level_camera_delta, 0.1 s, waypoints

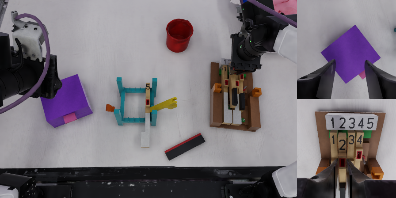R 270 614 365, 5 93 35, 99 -2 -11, 13. L -251 530 280, 17 72 67, 97 0 -24, 50. Camera 699, 1 92 40, 100 -1 0

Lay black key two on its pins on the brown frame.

R500513501497500500487 L499500500501500500499
